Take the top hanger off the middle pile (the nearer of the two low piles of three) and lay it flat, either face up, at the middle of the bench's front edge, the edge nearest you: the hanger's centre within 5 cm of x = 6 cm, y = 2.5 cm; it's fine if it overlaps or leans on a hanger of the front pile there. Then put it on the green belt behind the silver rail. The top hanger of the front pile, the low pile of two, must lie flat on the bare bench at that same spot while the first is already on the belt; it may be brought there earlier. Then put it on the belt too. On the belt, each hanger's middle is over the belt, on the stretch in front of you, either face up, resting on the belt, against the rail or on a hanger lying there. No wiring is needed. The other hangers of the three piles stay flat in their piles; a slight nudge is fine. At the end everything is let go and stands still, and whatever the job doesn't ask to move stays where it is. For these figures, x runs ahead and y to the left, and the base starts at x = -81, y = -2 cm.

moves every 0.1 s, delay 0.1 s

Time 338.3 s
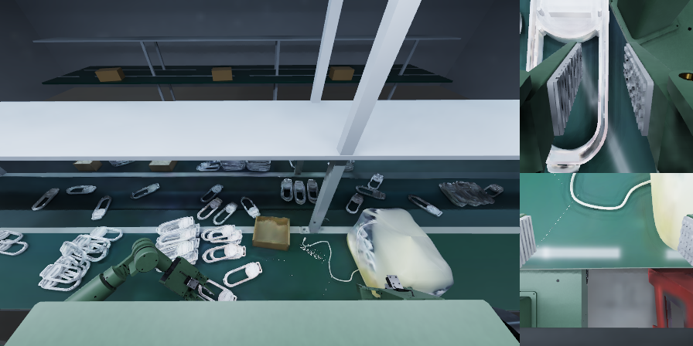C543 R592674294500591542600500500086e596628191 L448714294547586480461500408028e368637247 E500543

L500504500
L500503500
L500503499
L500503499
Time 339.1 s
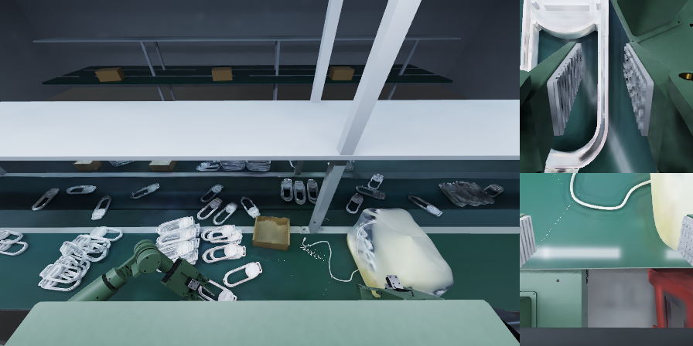C543 R592674294500591542600500500086e596628191 L448716294546586480460500408028e369638247 E500543

L499502500
L500502500
L500503500
L500503500
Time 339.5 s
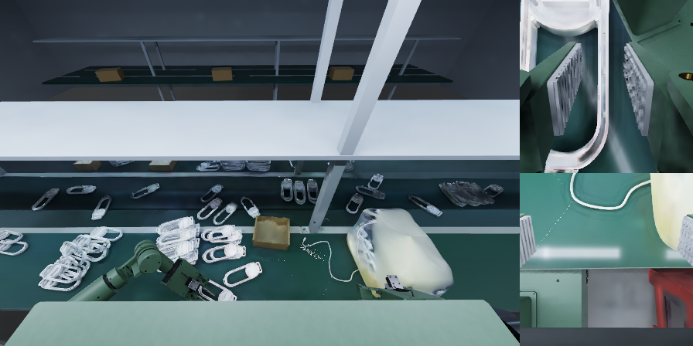C543 R592674294500591542600500500086e596628191 L448717294546587480460500408028e369638247 E500543

L500502500
hold
hold
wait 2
L500500500500501501471
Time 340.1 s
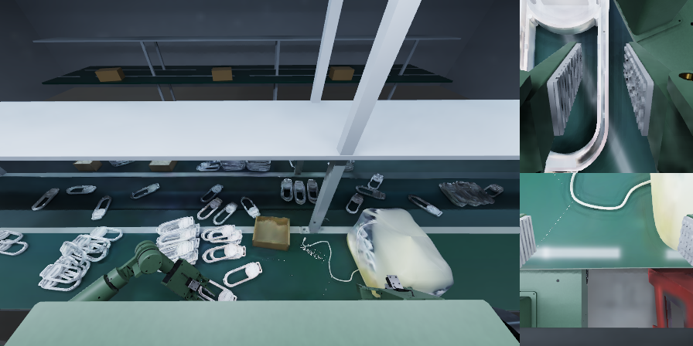C543 R592674294500591542600500500086e596628191 L448718294546586480460500408028e369638247 E500543

L500500500500501501471
L500500500500500500483
L500500499500500500494
L500500500500500500494
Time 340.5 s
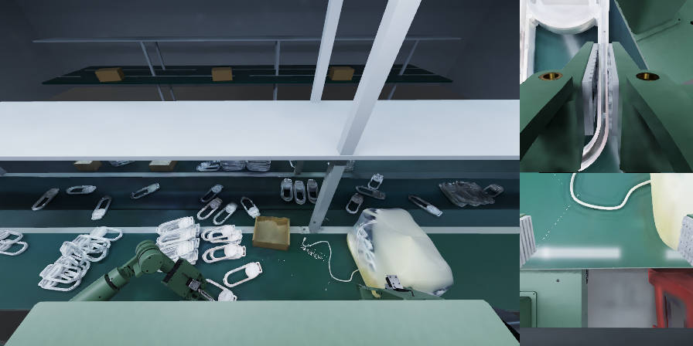C543 R592674294500591542600500500086e596628191 L448718294546587480460500408006e369638247 E500543

L500500500500500500494
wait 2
L500494500
L500488500
L500487500
L500487500
L500488500
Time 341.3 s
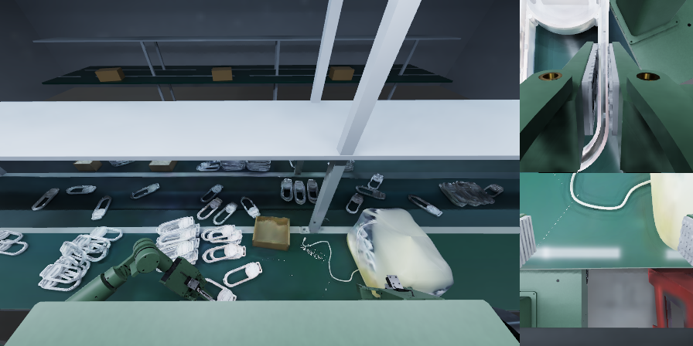C543 R592674294500591542600500500086e596628191 L448713294546587480460500408006e368638247 E500543

L500494500
hold
hold
hold
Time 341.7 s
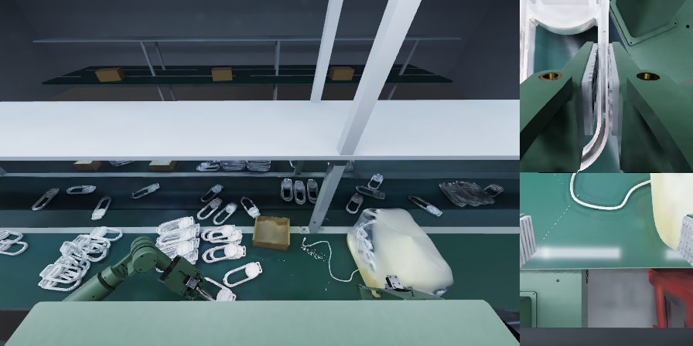C543 R592674294500591542600500500086e596628191 L448711294546587480460500408006e369637249 E500543

L502497513500497501494e504500507
L506489545501489502494e512500523
L511478578502480501494e521498539
L516466595501475500494e527493548
L518457593501475499494e529488552
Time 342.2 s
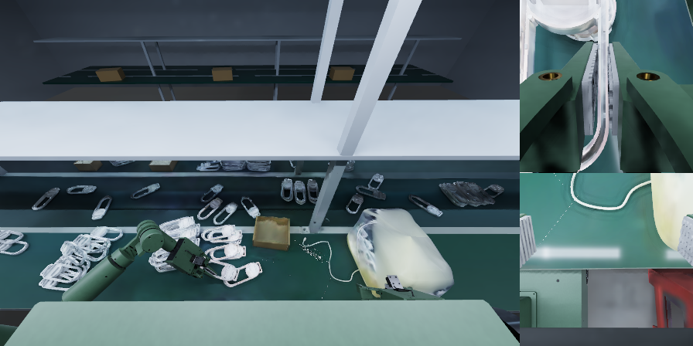C543 R592674294500591542600500500086e596628191 L451704318547588491482500402006e374636259 E500543

L517457577501479498494e524486543
L512470547500488498494e516489528
L505488517500496499494e506495511
L501498503
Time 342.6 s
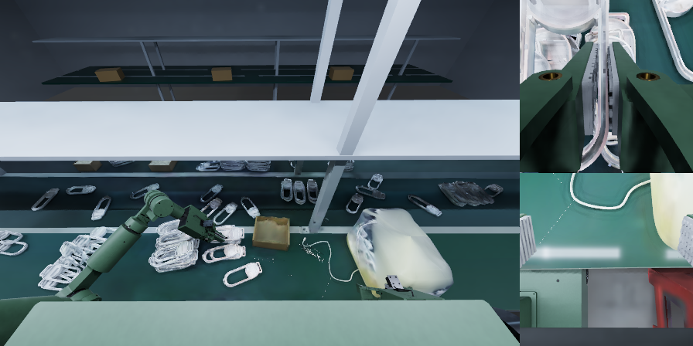C543 R592674294500591542600500500086e596628191 L457689345550587504507500400006e383632275 E500543

hold
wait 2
L500503507500497500494e502500501
L498509528499487501494e508499504
L496516550499476501494e517498509
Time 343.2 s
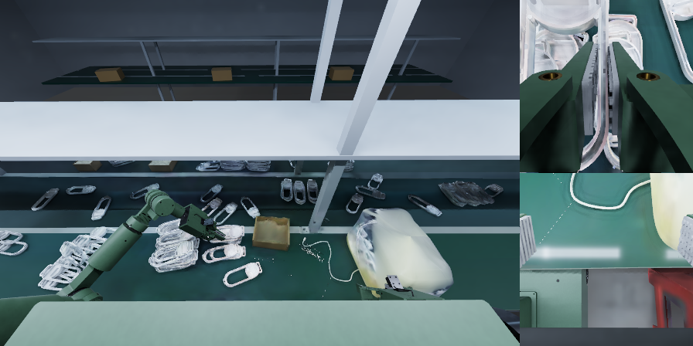C543 R592674294500591542600500500086e596628191 L456690349549587507514500401006e385632276 E500543

L493522563500470501494e523497510
L491525566499467501494e527494513
L491524563500467500494e529492514
L493521554501471500494e528492513
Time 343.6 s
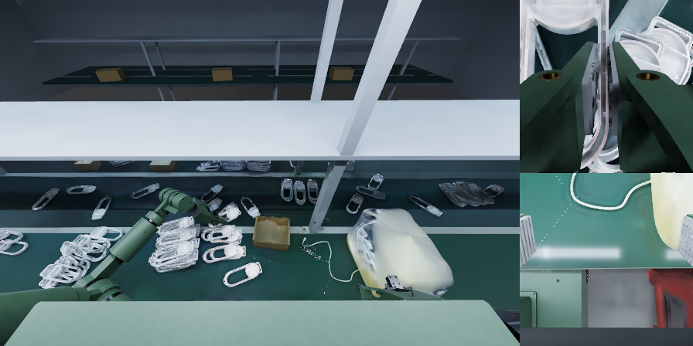C543 R592674294500591542600500500086e596628191 L453701377539588528558499419006e394630281 E500543

L496517542501477500494e524491512
L500512529501484499494e519493508
L501507515501492499494e511496504
L501502505e504499501
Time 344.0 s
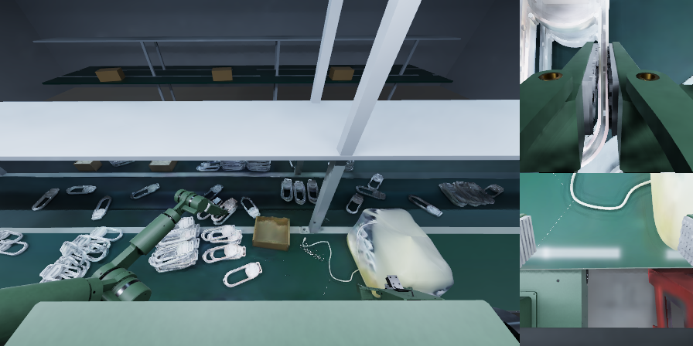C543 R592674294500591542600500500086e596628191 L451707393529587540581500441006e404626286 E500543

hold
hold
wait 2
L500503500
L500505500
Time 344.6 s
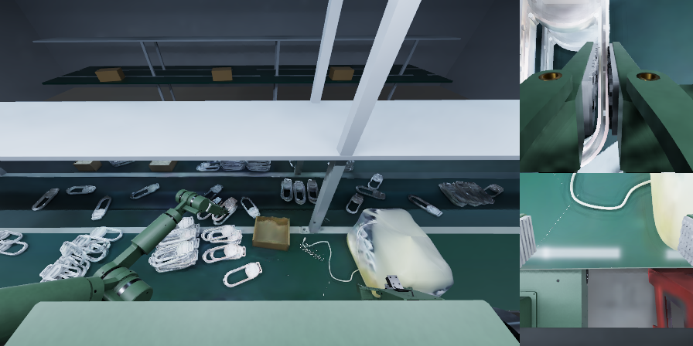C543 R592674294500591542600500500086e596628191 L451708394529587541581500442006e405626286 E500543

L500505499
L500504499
L500504500
L500504500
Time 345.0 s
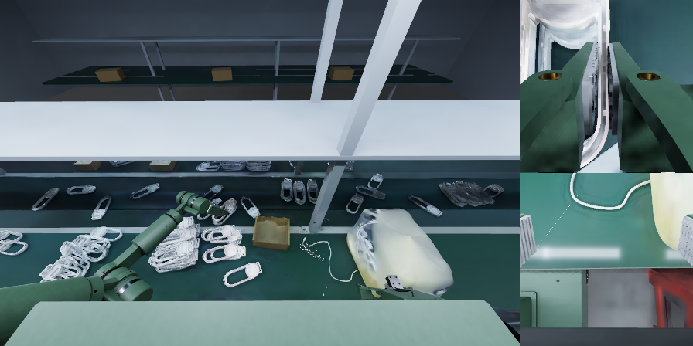C543 R592674294500591542600500500086e596628191 L451710394529587541581500442006e405626286 E500543

L500503500
L500503500
L500503500
L500502500
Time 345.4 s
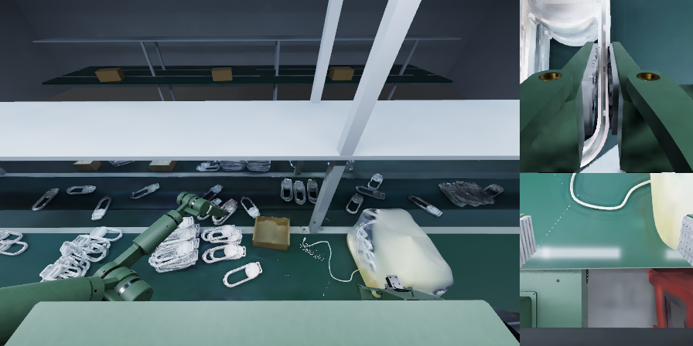C543 R592674294500591542600500500086e596628191 L451711394529587541581500442006e405626286 E500543

L500502500
L500502500
L500502500
L500502500
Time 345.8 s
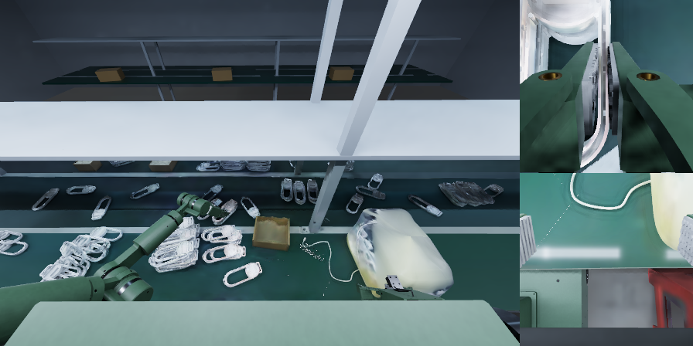C543 R592674294500591542600500500086e596628191 L451712394529587541581500442006e405626286 E500543

L500502500
L500503500
L500503500
L500502500
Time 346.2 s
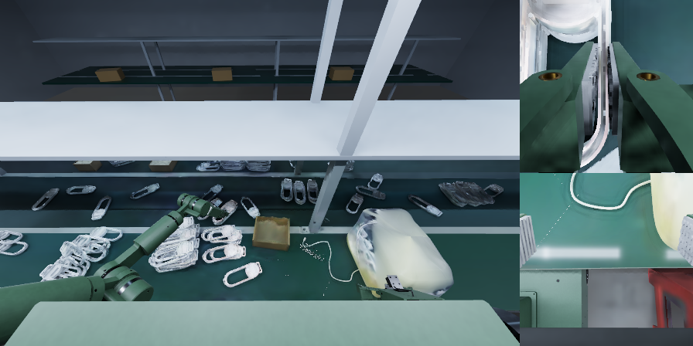C543 R592674294500591542600500500086e596628191 L451713394529587541581500442006e405626286 E500543

L500502500
hold
hold
hold
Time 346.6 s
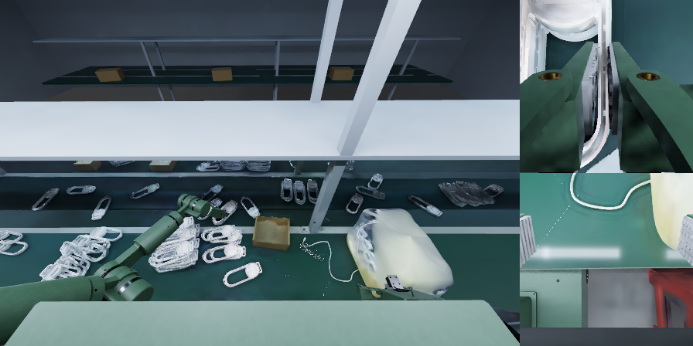C543 R592674294500591542600500500086e596628191 L451714394529587541581500442006e405626286 E500543

hold
L500500500500500500540
L500500500500499500540
L500500500500500500540
L501500499500500500540
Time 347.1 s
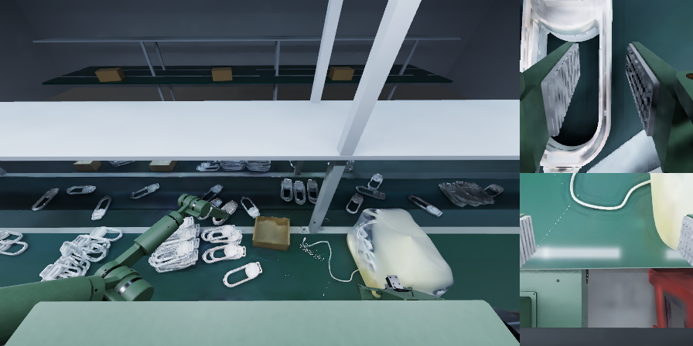C543 R592674294500591542600500500086e596628191 L451714394529587541582500442039e405626286 E500543

L500500500500499500539
L500500500500500500528
L500500500500500500513
hold
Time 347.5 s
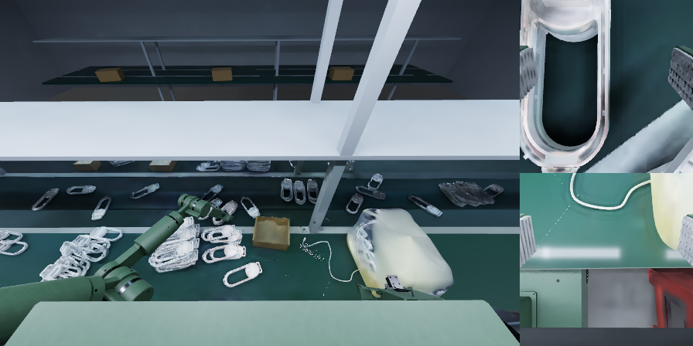C543 R592674294500591542600500500086e596628191 L451714394529587541582500442082e405626286 E500543

hold
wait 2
L500494500
L500488500
L500486500
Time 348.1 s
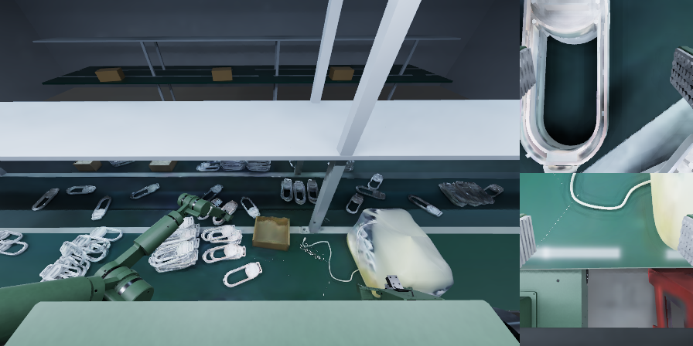C543 R592674294500591542600500500086e596628191 L451712394529587541582500442083e405626286 E500543

L501486500
L501489500
L500489500
L500487500
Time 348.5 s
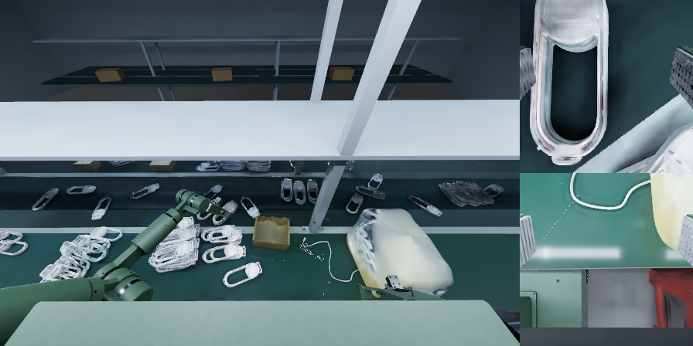C543 R592674294500591542600500500086e596628191 L451706394529587541582500442083e405626286 E500543

L500487500
L500487500
L500489500
L500495500
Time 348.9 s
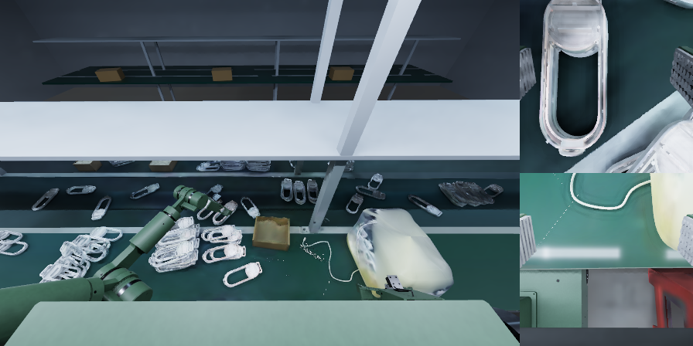C543 R592674294500591542600500500086e596628191 L451701393529587541582500442083e405626285 E500543

L500499500
hold
hold
hold
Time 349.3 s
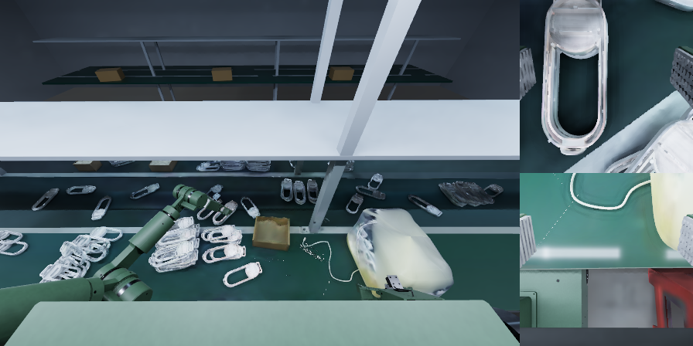C543 R592674294500591542600500500086e596628191 L451700394529587541582500442083e405626285 E500543

hold
hold
hold
hold
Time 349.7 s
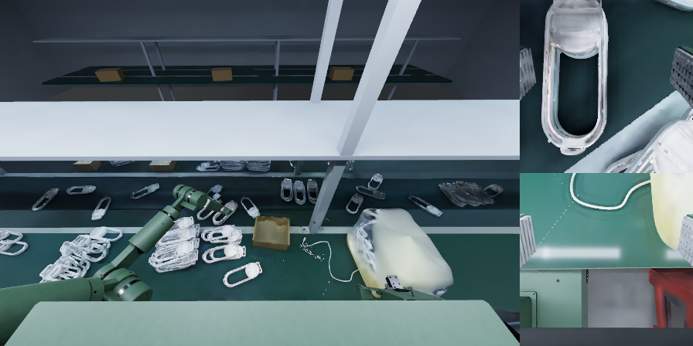C543 R592674294500591542600500500086e596628191 L451700394529587541582500442083e405626285 E500543

hold
hold
hold
hold
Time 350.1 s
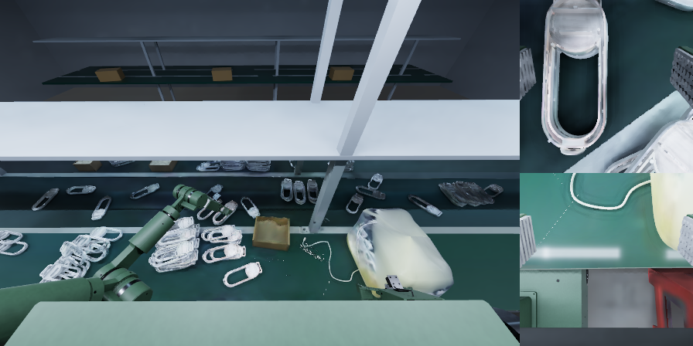C543 R592674294500591542600500500086e596628191 L451700394529587541582500442083e405626285 E500543

hold
hold
hold
hold
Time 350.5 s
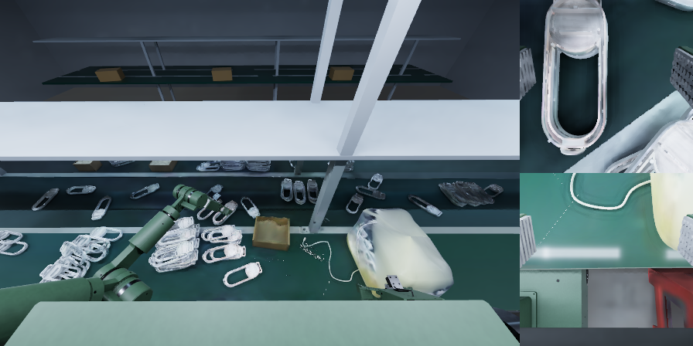C543 R592674294500591542600500500086e596628191 L451700394529587541582500442083e405626285 E500543

done
